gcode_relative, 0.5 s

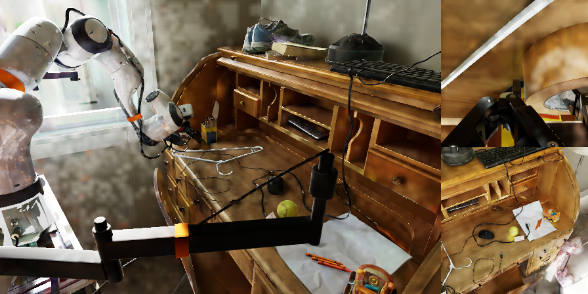R 720 226 207, 65 12 -75, -17 99 0, 50. Camera 11 -854 751, 57 71 -41, 78 -62 0

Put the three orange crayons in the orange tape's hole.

G91 G1 X-1.7 Y-10.5 Z88.5 A-0.1 B0.0 C0.1 S49.8
